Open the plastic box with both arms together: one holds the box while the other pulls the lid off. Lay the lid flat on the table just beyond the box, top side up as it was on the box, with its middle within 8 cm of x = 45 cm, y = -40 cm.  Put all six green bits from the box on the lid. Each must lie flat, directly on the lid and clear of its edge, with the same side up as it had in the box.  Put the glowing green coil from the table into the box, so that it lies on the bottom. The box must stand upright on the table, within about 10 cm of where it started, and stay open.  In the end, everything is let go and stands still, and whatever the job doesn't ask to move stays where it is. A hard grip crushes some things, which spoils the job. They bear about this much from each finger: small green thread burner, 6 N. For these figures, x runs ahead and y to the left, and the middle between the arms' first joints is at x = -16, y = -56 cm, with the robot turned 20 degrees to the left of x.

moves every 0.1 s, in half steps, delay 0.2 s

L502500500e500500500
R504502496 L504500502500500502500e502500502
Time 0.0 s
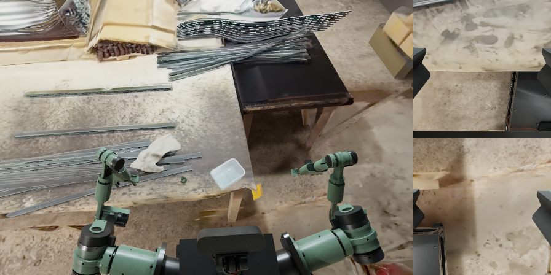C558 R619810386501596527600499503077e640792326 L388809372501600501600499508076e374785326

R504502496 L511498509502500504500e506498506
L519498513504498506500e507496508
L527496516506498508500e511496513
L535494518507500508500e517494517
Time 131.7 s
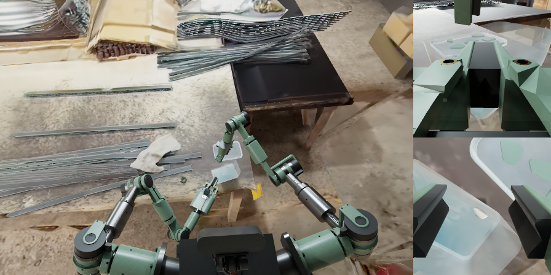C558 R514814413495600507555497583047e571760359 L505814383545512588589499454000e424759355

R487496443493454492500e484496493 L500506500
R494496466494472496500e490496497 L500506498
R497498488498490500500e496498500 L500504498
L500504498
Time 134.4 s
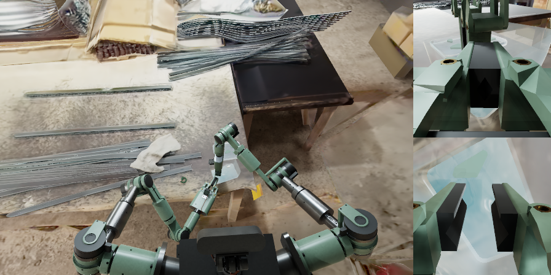C558 R508823396501600499515500599019e567764355 L505814383545512588589499454000e424759355

R498516500500500500493 L498504500
R496516500500500500495 L500504498
R496514500500500500495 L500506498
R500512500 L500504498
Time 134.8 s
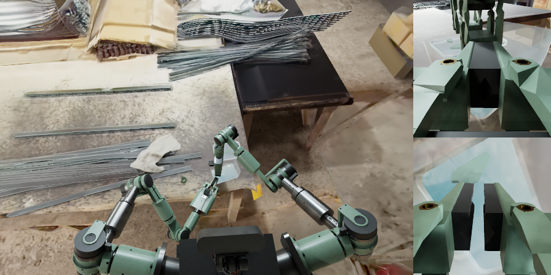C558 R508827396501600499515501599004e567765354 L505814383545512588589499454000e424759355

R500512500 L500504498
R500512500 L500504500
R500512500 L500504500
R512506503 L500506498
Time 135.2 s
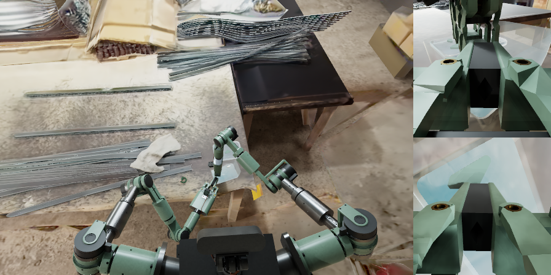C558 R507830396501600499515501599000e567766353 L505814383545512588589499454000e424759355

R522500507 L500504498
R526502508 L500504500
R524502507 L500506500
R526500508 L500504498
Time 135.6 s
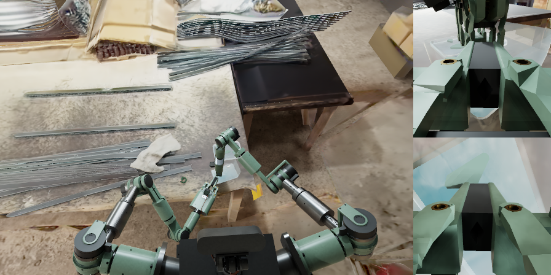C558 R510831397501600499514501599000e569767353 L505814383545512588589499454000e424759355

R527500510 L500504498
R526502508 L500504498
R522500507 L500504498
R516500505 L500504500
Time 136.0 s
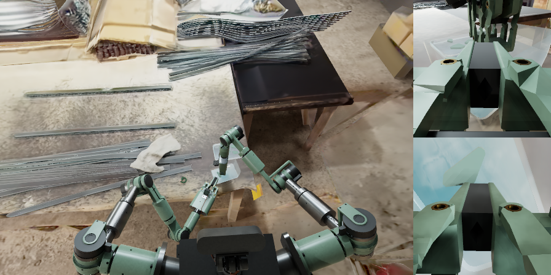C558 R515831399501600499514501599000e573768354 L505814383545512588589499454000e424759355

R506490502 L498504500
R500478500 L498506498
R494486498 L500506498
R492496496 L500504498
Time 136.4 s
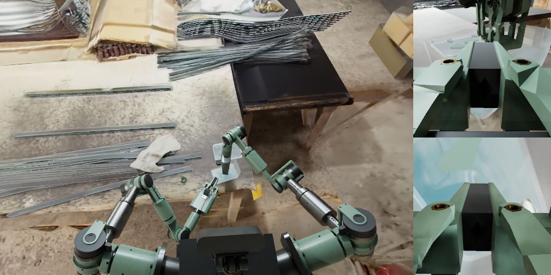C558 R518830399502600499514501599000e574769355 L505814383545512588589499454000e424759355

R490498493
R490500495 L500504500
R494500498 L500504500
R496500496 L500504498
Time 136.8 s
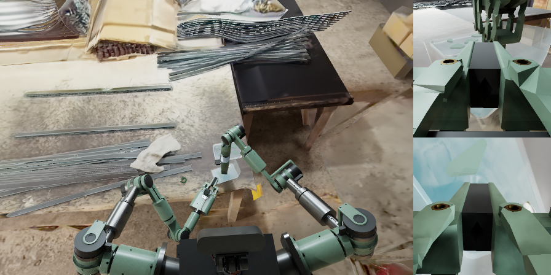C558 R516828399501600499514501599000e573768355 L505814383545512588589499454000e424759355

R494500496 L500504498
R494500496 L500504498
R494500498 L500504500
R494500498 L500506500
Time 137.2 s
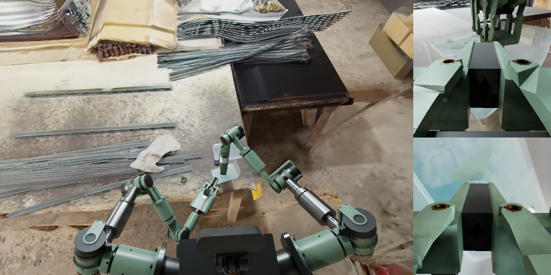C558 R515828398501600498514501599000e572768354 L505814383545512588589499454000e424759355

R496498498 L500506498
R496498498 L500504498
R496500498 L500504500
R498500498500538500500 L500504500
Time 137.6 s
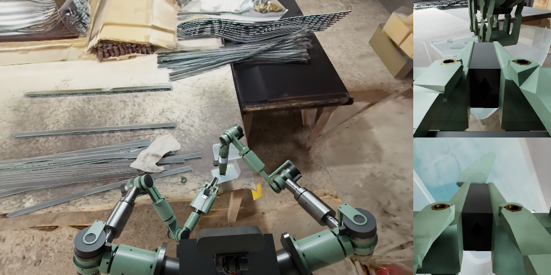C558 R514828397501600499514501599000e572768354 L505814383545512588589499454000e424759355

R500500500502574498500 L498504498
R500502498502580498500 L500506498
R498502498500580500500 L500504500
R500500500500580500500 L500504498
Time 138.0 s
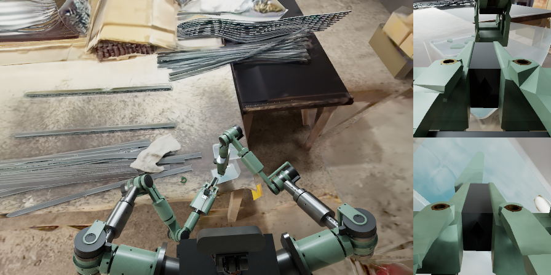C558 R514828397501600499550500587000e569768352 L505814383545512588589499454000e424759355

R500500500502580498500 L500504500
R500502498500558498531 L500504500
R500500498500536500531 L500504498
R500502500500518500524 L500506498
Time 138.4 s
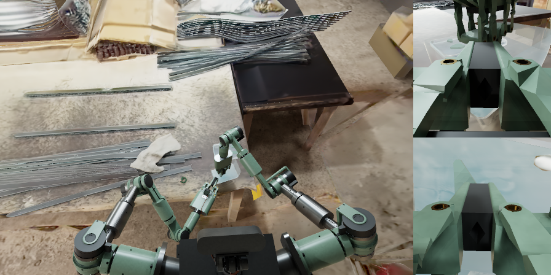C558 R514828397501600499590499543003e566769349 L505814383545512588589499454000e424759355

R500506498500502500506 L500506500
R500504500 L500504498
R500504500e511498511 L498504498
R500506500e513498513 L500504500
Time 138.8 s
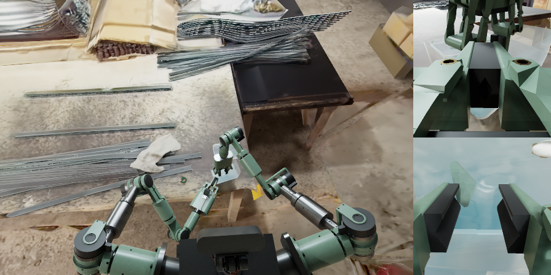C558 R514829397501600499595500532030e566770348 L505814383545512588589499454000e424759355

R502504502 L500504500
R500504500 L500506498
R500504500 L500506498
L500504498
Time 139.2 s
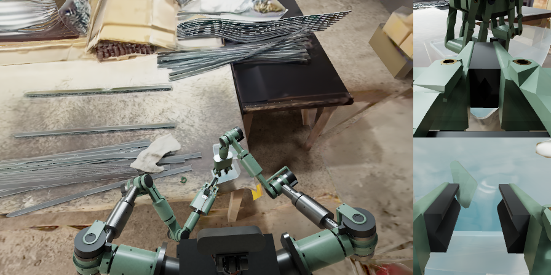C558 R514830397501600499595500533030e567770349 L505814383545512588589499454000e424759355

L500504498
L500504498
L500504500
L500504500
L498506500
L498506500
L500504498
L500504498
L500504498
L500504498
L500504500
L500504500
R490496501500502500495 L500506498
R478492503500502500495 L500504498
R478492503500500500490 L500504500
R490500501500500500490 L500506498
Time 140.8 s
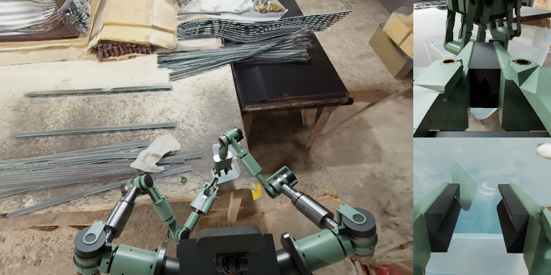C558 R513830397501600499595499531027e567769349 L505814383545512588589499454000e424759355

R498508500500500500490 L500504498
R500512500500500500492 L500504500
R500512500500500500493 L500506500
R508506502500500500495 L500504498
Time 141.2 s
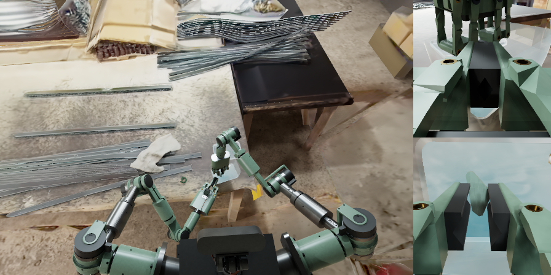C558 R510830398501600499595500531012e565768349 L505814383545512588589499454000e424759355

R516502505500500500495e519504511 L500504498
R512500503e517502513 L500504500
R512500505 L500504498
R512500505 L500506498
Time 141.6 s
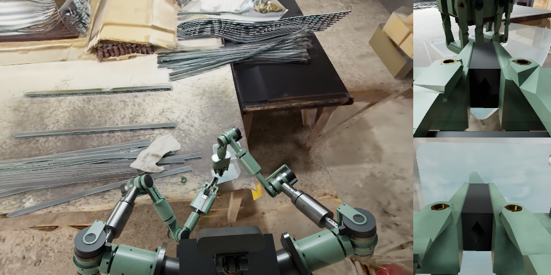C558 R511831398500600499595500532000e567769350 L505814383545512588589499454000e424759355

R512500503 L500504500
R506490502500500500505 L498504500
R502478500 L500506498
R500484496500500500531 L500504498
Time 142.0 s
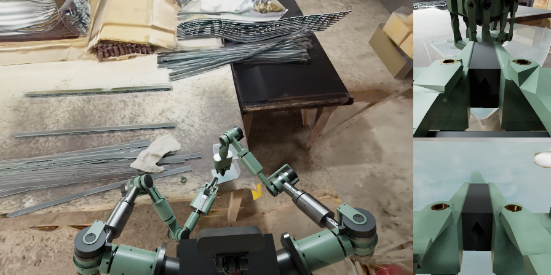C558 R514831398501600499595500531000e569769351 L505814383545512588589499454000e424759355

R498494496500500500531 L500504498
R498498496500500500525 L500504500
R498500496500500500507 L500504500
R500500496 L500506498
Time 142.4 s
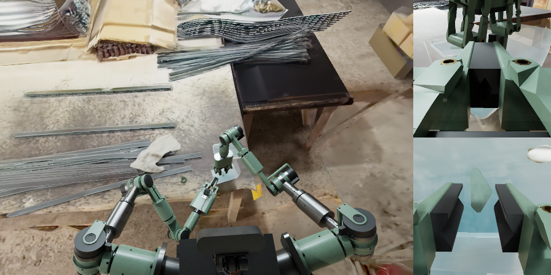C558 R514828398501600499595499531027e569769351 L505814383545512588589499454000e424759355

R500502498 L500506498
R500504500 L500504498
R500504500e508498506 L500504498
R500504498e508498506 L500504500
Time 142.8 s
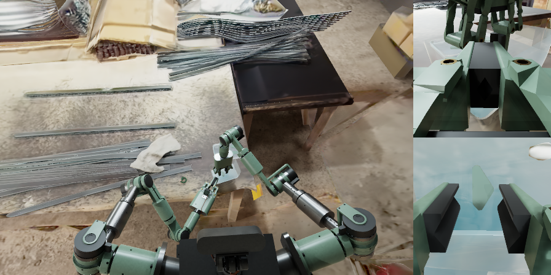C558 R514828398501600499595500531030e569769351 L505814383545512588589499454000e424759355

R502504500 L500504500
R500504500 L500506498
R500506500 L500506498
R500504500 L500504498
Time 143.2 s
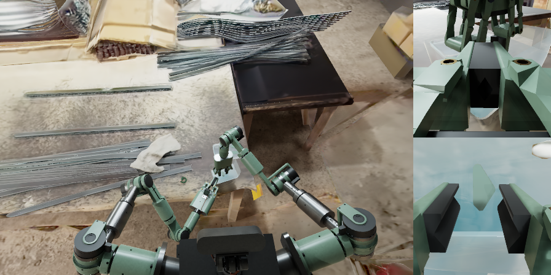C558 R514829397501600499595500531030e570769352 L505814383545512588589499454000e424759355

L500504498
L498506500
L500504500
L500504498
L500504498
L500504498
L500504500
L500504500
L500504498
L500506498
L500504500
L498504500
L498506498
L500504498
R504502504 L500504500500500500505
R507504508 L500504500
R504504506 L500504498
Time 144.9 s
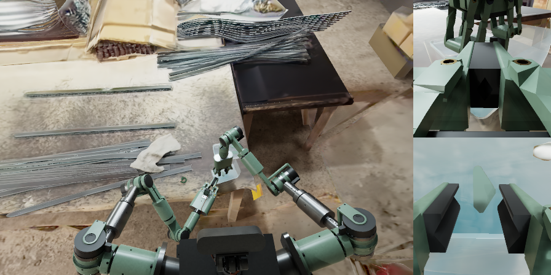C558 R514830398501600499595500531030e570769352 L505814383545512588589499454000e424759355

R500504500 L500504498
R500510500 L500504498
R500516500 L498506500
R500510500500500500495 L498504500
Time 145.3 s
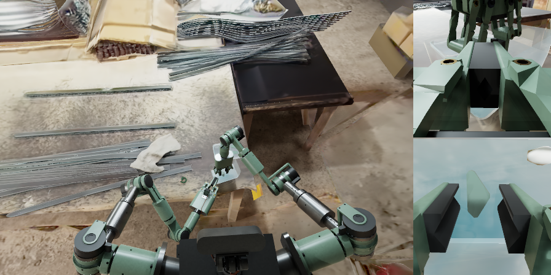C558 R515831399501600499595500531030e570769352 L505814383545512588589499454000e424760355

R500502500500500500495 L500504500
R500500498500500500495 L500506500
R500500500500500500490 L500504498
R500502500500500500490 L500504498
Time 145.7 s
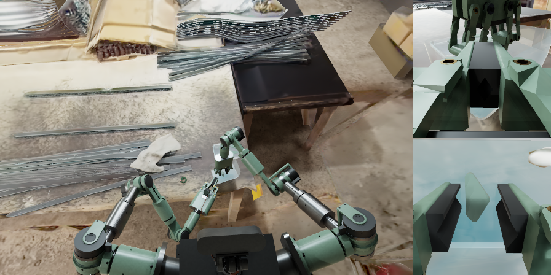C558 R515832399501600499595500531028e570770352 L505814383545512588589499454000e424760355

R500502500500500500490 L500504498
R500502498500500500490 L500504500
R500502498500500500491 L500506500
R500504498498500500493 L500504498
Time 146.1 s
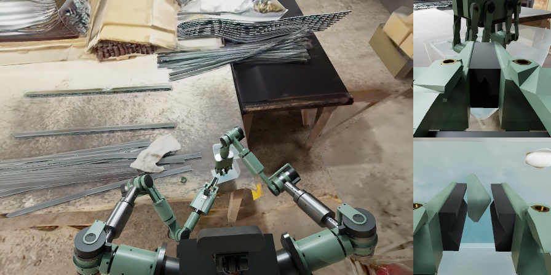C558 R515832399501600500595499531016e570770352 L505814383545512588589499454000e424760355

R502504496498500500495 L500504498
R502500498500500500495 L500504500
R500492500500500500505 L500504500
R500480500 L500506498
